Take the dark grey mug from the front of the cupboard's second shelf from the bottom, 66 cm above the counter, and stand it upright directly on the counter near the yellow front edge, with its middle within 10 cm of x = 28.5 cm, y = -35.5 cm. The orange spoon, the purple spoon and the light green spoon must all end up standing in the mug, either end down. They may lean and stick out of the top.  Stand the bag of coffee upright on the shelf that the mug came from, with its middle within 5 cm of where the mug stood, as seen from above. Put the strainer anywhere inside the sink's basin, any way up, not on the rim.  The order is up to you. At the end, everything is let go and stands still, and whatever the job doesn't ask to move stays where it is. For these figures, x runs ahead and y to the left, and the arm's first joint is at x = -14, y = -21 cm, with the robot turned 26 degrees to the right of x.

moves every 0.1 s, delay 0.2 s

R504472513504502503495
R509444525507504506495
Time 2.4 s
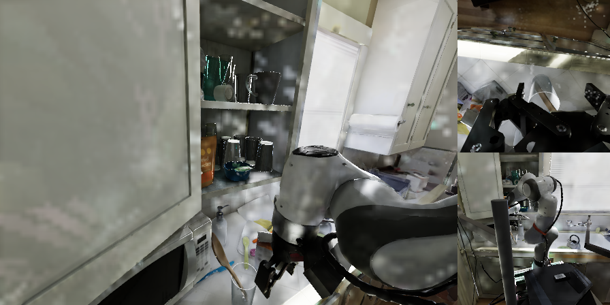C516 R535606322497600507418501442088e641493276

R514418537511506509491
R520402544513507509494
R524397545514508509491
R526398544514507509495
R526400544514507508491
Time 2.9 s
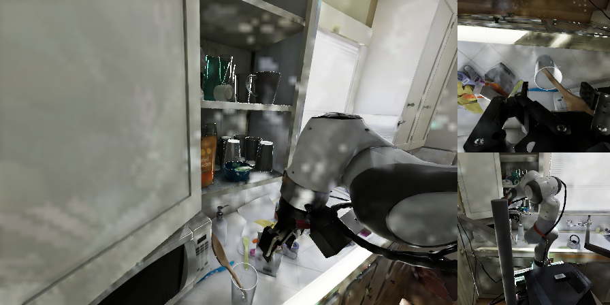C516 R536586331488598516415498447077e649495270

R525403545513507508495
R524404545513507507491
R523405546513507507495
R522405546513507507489
R522405546512507507495
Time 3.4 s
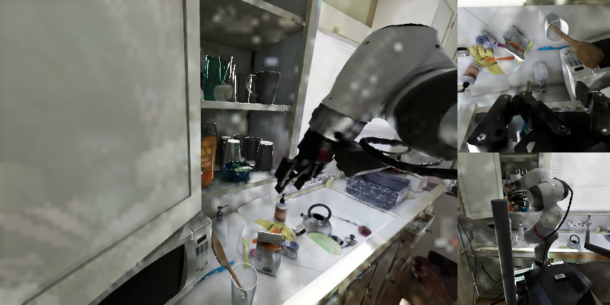C516 R542549346476591534411494455064e660499260

R522405546512508506490
R522405546512508506495
R521405546512508506489
R519405547512507506495
R515407551511507505490
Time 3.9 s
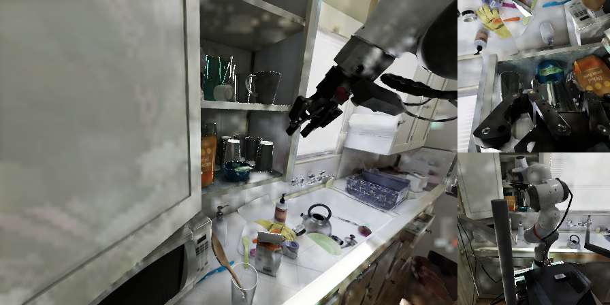C516 R549514362469580551408488462051e659500258

R511409554510507505494
R504417558507505503494
R497425561505504501500
R488434566503503499500
R481440570501502498500
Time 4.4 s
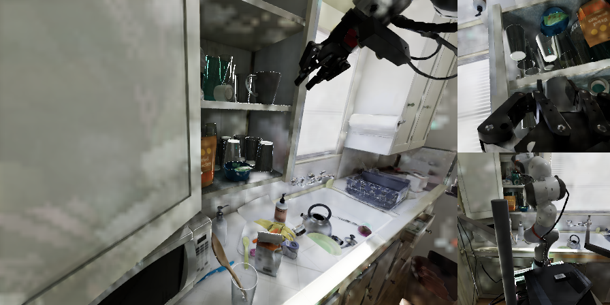C516 R554481377465568564407483468040e653497264

R484458554500501497500
R489474538500501497500
R496486522500501497500
R502491511500501497500
R505493505500500497500
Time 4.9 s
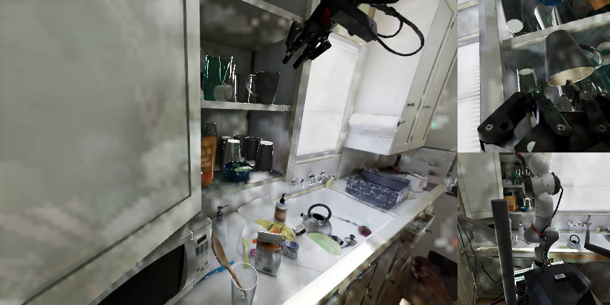C516 R548466394465567566407482469040e640492280

R506494504500500497500
R504496504
R502499505
R500501504
R499502503
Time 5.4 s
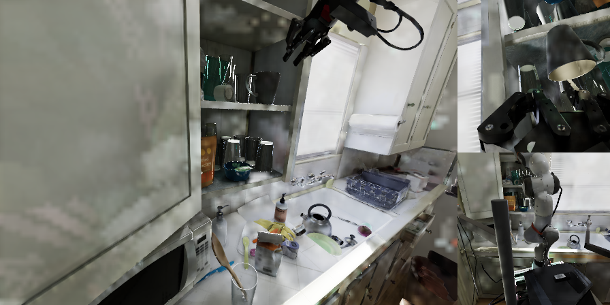C516 R549463395467567566406484469040e638492283

hold
hold
R501500498
R501500498
R501500498
R501500498
R501500498
R501500498
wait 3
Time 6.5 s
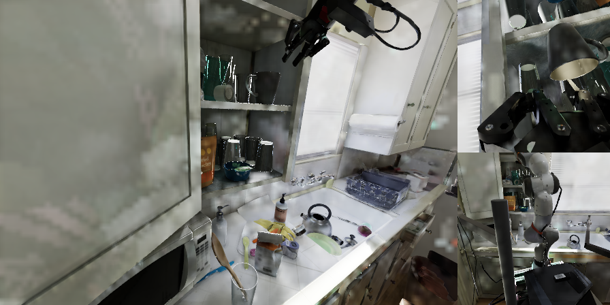C516 R549463396467568566406484469040e637492284

R500502500
R500502500
R492516509498496499500
R484530518497492499500
R480535523497492500500
R478533527498494501500
R480528527499496502500
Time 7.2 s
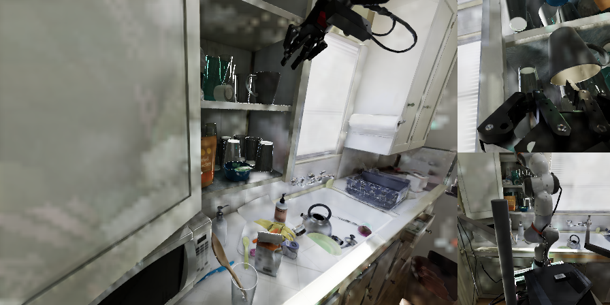C516 R548467398467569564407486467040e637492284

R480525524499497503500
R485515516499497503500
R489508510500497504500
R493501505500498504460
R494498502500498504460
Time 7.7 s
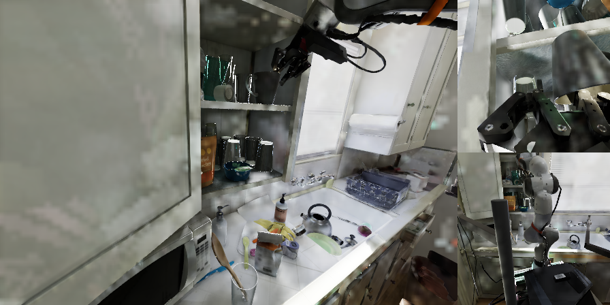C516 R542478406467571562407487465040e635492288

R495498501500498503464
R495499501499498503474
R496500501499498503484
R498501501500499502489
R497500501500499501489
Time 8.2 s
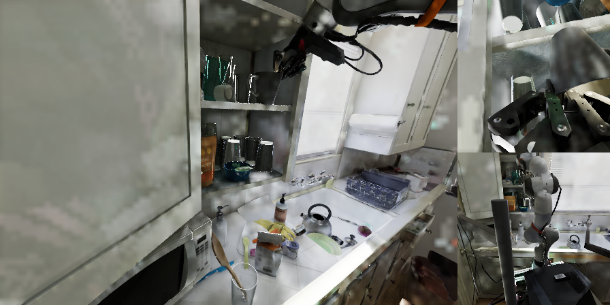C516 R541478407464570562408485464011e635492288

R498501500500499500489
R498501499
R498501499
R498501499
R498501499
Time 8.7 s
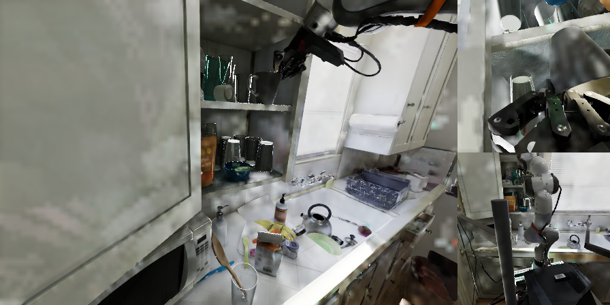C516 R541478407463570561409484463011e635492289

R501491492
R505481486
R515482464
R526484445
R534496431500503500490
R539509422500506500491
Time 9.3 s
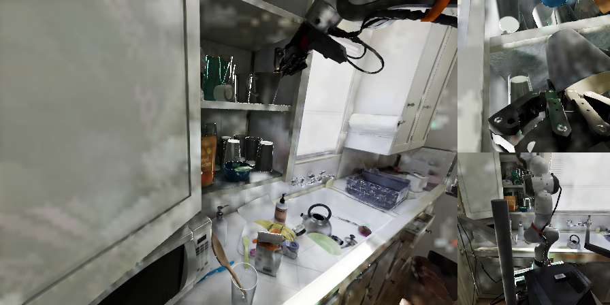C516 R542476403462570561409484462010e637492286

R536537427500513501491
R532561436501520501491
R527580453502526500491
R522589467504529499491
R520591476506530499491
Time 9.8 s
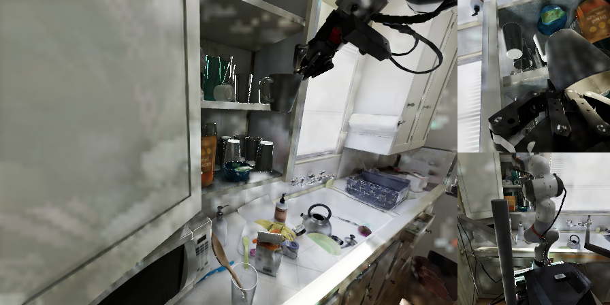C516 R549485379467572560406483469009e649495267

R520588480507531500491
R520584482507530500491
R521580482508530500491
R520577483508528500491
R518575485509527500491
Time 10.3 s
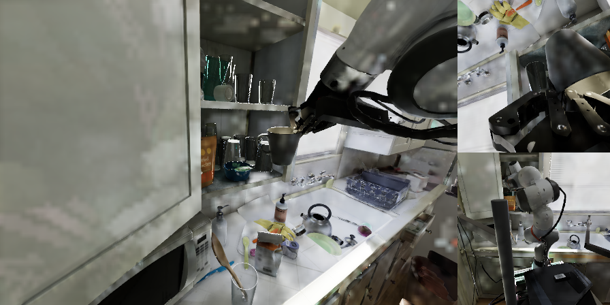C516 R552524367489575565401486500009e650502250

R516575487509524500491
R514574490510521500491
R512574492509517501491
R510574494509514501491
R507575496508510501491
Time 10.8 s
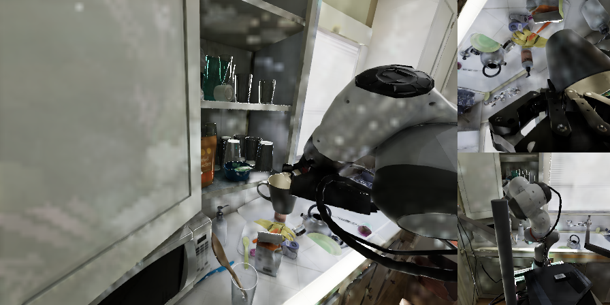C516 R555560358509575566405487527009e645507241

R504577497507506501491
R501579498506503501491
R499581499505501501491
R497579501505500501491
R496576503505500501491
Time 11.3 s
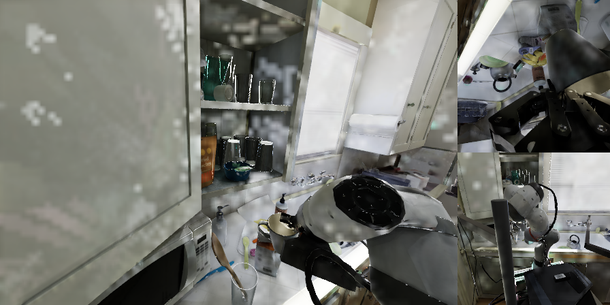C516 R558595353514573567407487534009e637508239

R495571506504500501491
R493567507504501501491
R492565508503501501491
R491565508503501501491
R490544508503501501491
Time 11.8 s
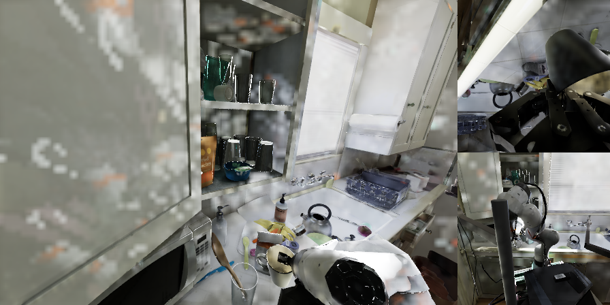C516 R560625351513572569407486533009e619510241

R489522509504500500491
R486504510505500500491
R485496508505499501491
R485495507505500501491
R487495507505500501491
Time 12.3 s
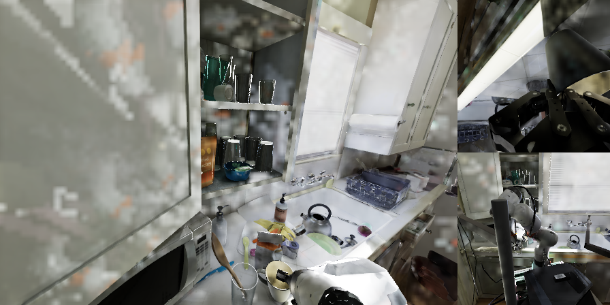C516 R561640351514572567407487534009e604515243

R489496507504500501491
R494497506503500500491
R498498504
R500499502
hold
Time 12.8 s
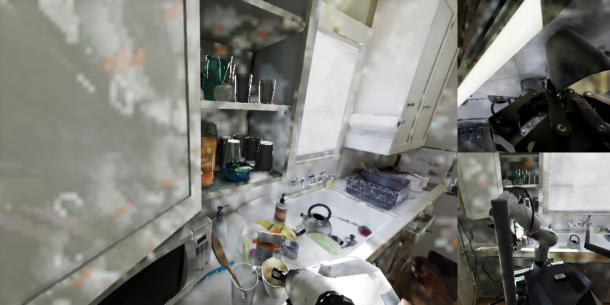C516 R557639353513570570407484533009e603517242

hold
R501501499
R501501499
R501501499
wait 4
R500508498494500504491
R499516499489500509491
R499519498488500510491
R501520498488500510491
R501515496491500507491
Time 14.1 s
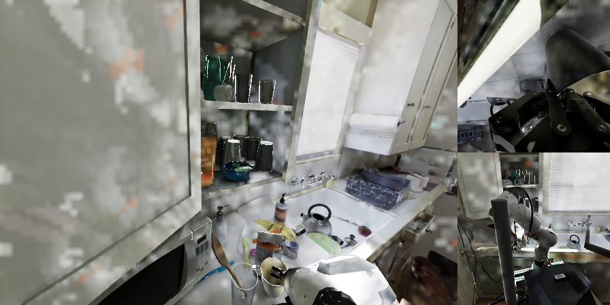C516 R557640354511572569407482533009e601516244

R500509495494499504491
R500505494496498503523
R500505493497498502523
R500505493497498502523
R501505493497498501512
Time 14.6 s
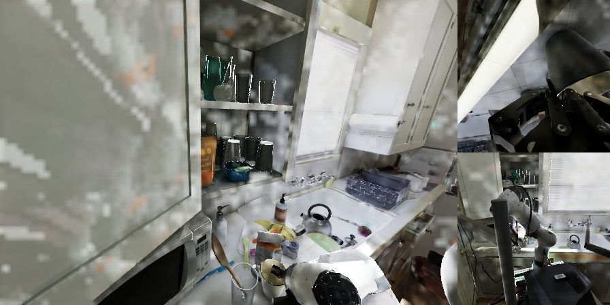C516 R557643355508577564409479536015e598514249

R502505494497498501500
R503504496
R502502498
hold
hold
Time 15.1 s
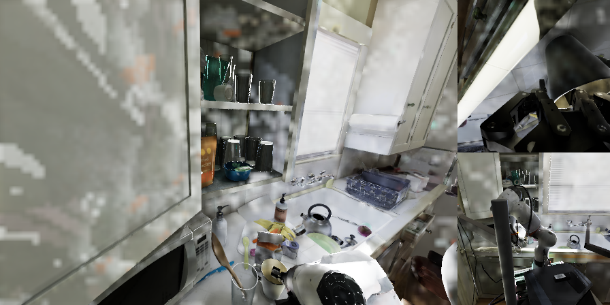C516 R557645353505578562409478535032e599514250

hold
hold
hold
R500485500
R500471499
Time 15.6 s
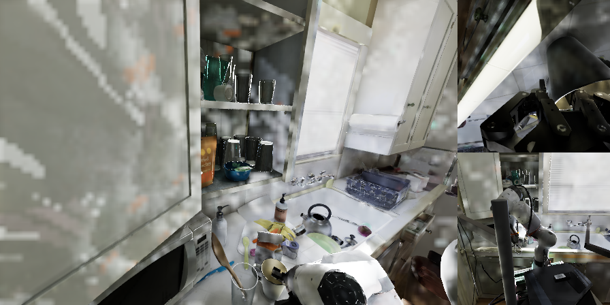C516 R557645353505579562409479535032e599513250

R500460498
R502456494
R505456499494501500500
R508456506489502500500
R512456514483502501500
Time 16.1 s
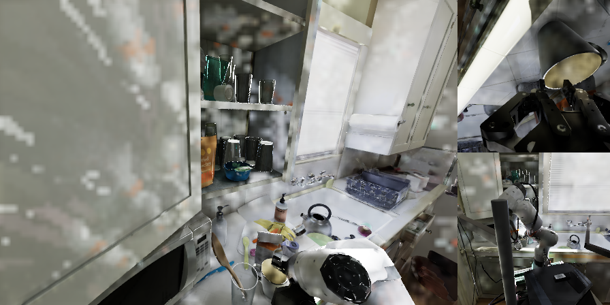C516 R556633355504578563409478534032e609508251

R515459517479503502500
R518462520477503504500
R519464522476503506500
R533474524479506512526
R546483524482510518526
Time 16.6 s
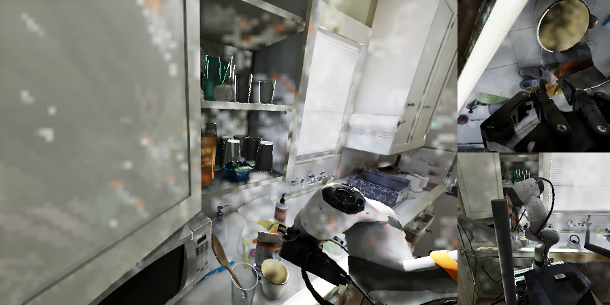C516 R562616364502588548410481540032e628498261

R557501529487513521540
R563515533490514522530
R557524540494512520521
R550530545496511517511
R541534554496509515500
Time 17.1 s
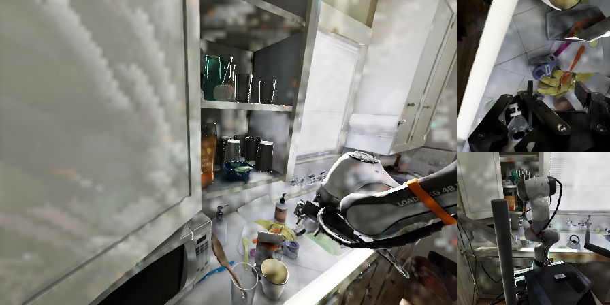C516 R583612379487594532422471555069e639494271

R536537561496508513500
R529535564497507510500
R524532566498506508500
R519533569498505507500
R516535572499504507500
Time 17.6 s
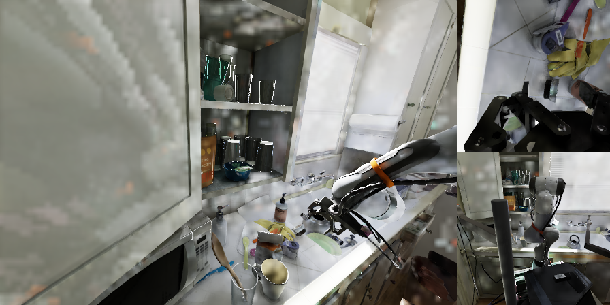C516 R603624398474591531436460566076e641493295

R502538561499502506500
R490542551500501504500
R482531533
R480519520
R481506512500499504500
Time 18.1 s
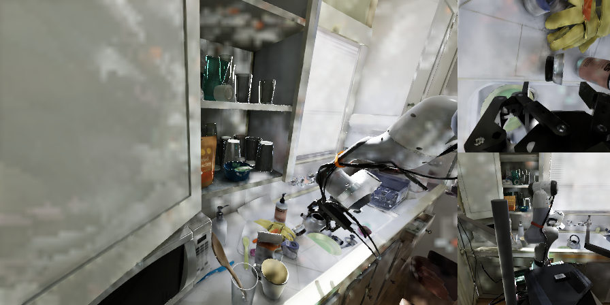C516 R612638417471590531442457570076e624499316

R481497508500499505500
R482492506501500506500
R483491504501500506500
R486493503500500505500
R490495500500499504500
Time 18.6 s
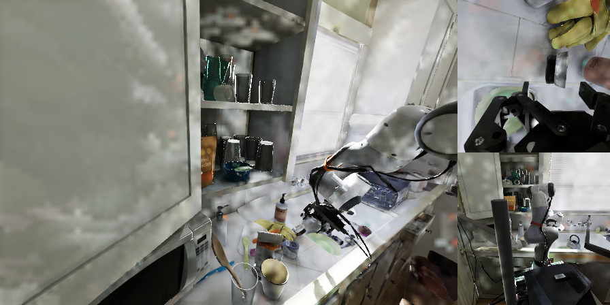C516 R610643420472591531442458570076e617503322

R494496499
R497497498
R499498498
R500499498
R501500497
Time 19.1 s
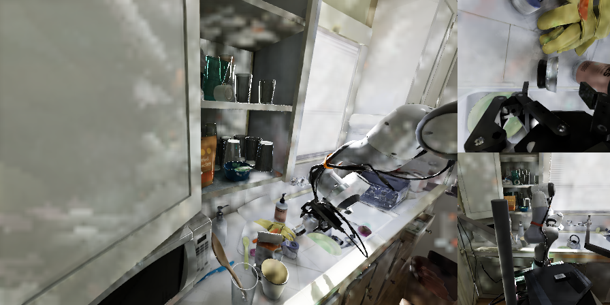C516 R607641421468590531443456569076e618503322

R501501497
R501501497
R501501497
R501501497
R500500498
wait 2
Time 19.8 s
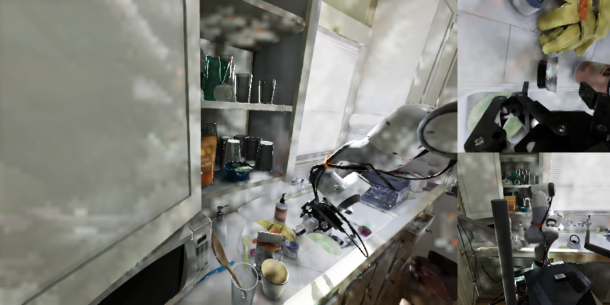C516 R607641421468590531443456569076e618503322

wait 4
R500508507499498499500
R499514514498496499500
R497520517498497499500
R497525519
R496528518
R495528517
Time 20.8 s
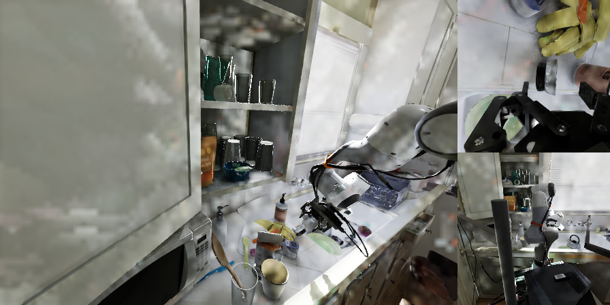C516 R606642421466589529442455568076e617504323

R494527516
R495525516
R495524516
R496524516
R497519515
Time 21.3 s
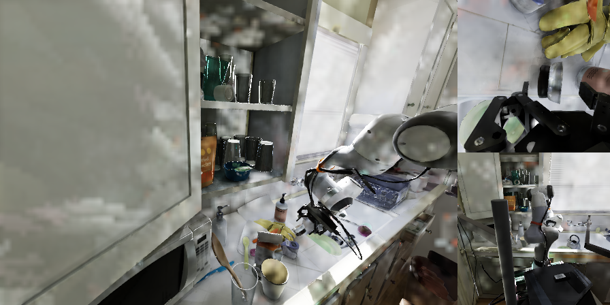C516 R604649424466590528441457568076e613508328

R499515513
R500511511501500499460
R500508510501500500460
R500507509501500500460
R500507509500500500460
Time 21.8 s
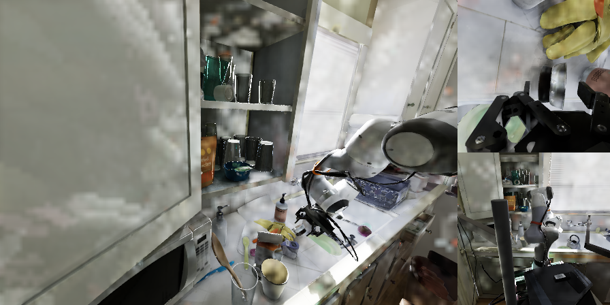C516 R603653425467590528441457568067e611511331

R500507508500500499460
R500506506500500499460
R500504503500500499468
R500504500499500500472
R501504497499500500472
